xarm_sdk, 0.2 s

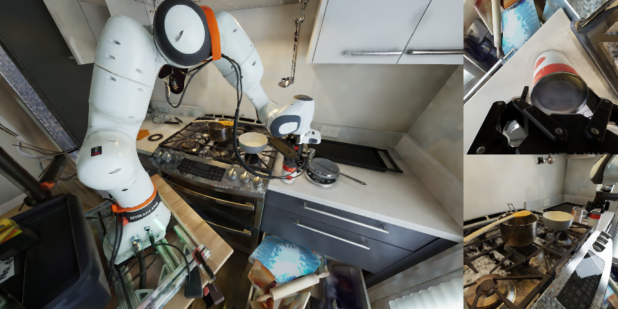R 591 -289 80, 12 -5 -99, 38 92 0, 89. Camera -13 -456 570, 58 56 -59, 68 -73 -2
arm.set_servo_cartesian([591.2, -289.2, 79.6, -180.0, 7.7, 157.6])
arm.set_gripper_position(850)

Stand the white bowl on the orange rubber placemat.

arm.set_servo_cartesian([588.0, -287.6, 102.2, -180.0, 7.8, 157.5])
